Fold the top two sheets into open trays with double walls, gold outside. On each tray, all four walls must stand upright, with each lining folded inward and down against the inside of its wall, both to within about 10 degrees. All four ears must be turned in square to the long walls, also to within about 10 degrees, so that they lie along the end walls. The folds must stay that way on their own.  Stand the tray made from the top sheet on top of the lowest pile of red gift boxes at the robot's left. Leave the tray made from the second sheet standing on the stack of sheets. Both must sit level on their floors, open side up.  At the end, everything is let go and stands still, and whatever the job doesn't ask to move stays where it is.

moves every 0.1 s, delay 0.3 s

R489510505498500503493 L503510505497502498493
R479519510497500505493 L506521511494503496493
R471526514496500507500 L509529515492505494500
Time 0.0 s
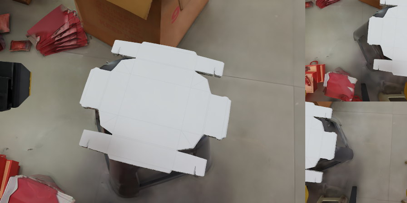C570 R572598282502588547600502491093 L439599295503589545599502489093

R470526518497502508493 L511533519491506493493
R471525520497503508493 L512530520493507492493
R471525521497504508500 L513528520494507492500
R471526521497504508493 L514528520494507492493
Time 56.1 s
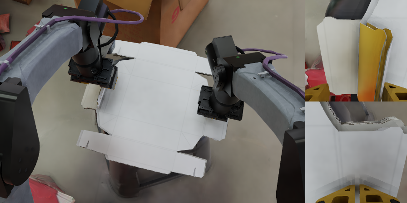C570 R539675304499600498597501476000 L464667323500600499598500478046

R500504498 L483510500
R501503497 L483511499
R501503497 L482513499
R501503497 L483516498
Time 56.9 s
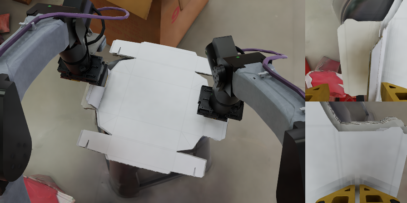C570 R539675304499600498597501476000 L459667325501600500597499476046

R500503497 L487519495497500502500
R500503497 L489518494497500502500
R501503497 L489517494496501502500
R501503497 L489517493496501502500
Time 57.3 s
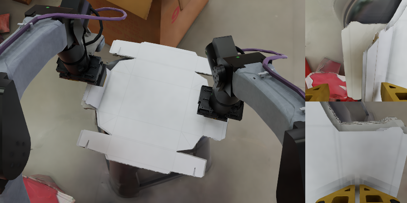C570 R539675304499600498597501476000 L458668325501600500597499476046

R501503497 L489517493496501502500
R500503497 L491515493496500502500
R501503497 L494511493496500502500
R501503497 L497506494497501502500
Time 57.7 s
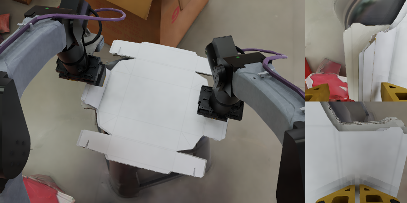C570 R539675304499600498597501476000 L457670326501600501597499476046

R501503497 L499502494
R500503497 L499500495
R500503497 L500499496
R501503497 L501499496
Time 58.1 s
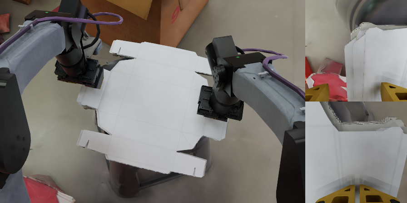C570 R539675304498600498597501476000 L455673325500600499597500476046

R501503497 L500499496
R501503497 L500499496
R500503497 L500499496
R500503497 L500499496
R501503497 L500499497
R501503497 L500499497
R501503497 L501499498
R500503497
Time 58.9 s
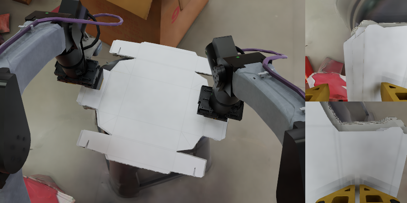C570 R539675304498600498597501476000 L455673325499600499597501476046

R501503497 L501499501
R501503497 L501499502
R501503497 L501499501
R500503497 L502499502
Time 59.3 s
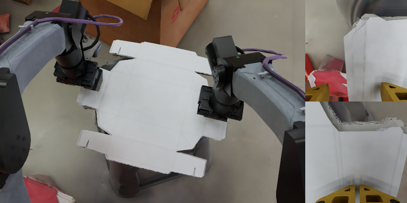C570 R539675304498600498597501476000 L455673324498600497597501476046

R500503497 L502499501
R501503497 L501499501
R501503497 L501493501
R501503497 L502487501
R500503497 L505481501499499493500
R501503497 L507476501499499487500
R501503497 L509474506500500482500
R501503497 L508475508500500479500
R500503497 L509476507500500477500
R500503497 L512478506500501476500
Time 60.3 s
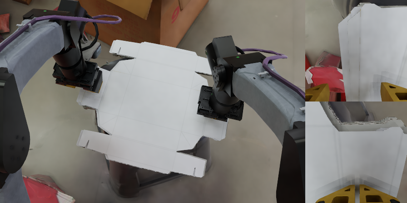C570 R539675304498600498597501476000 L455671322504600492597494477046

R501503497 L514485504498502475500
R501503497 L516491504498502474500
R501503497 L514495505499502479500
R500503497 L513497504500501485500
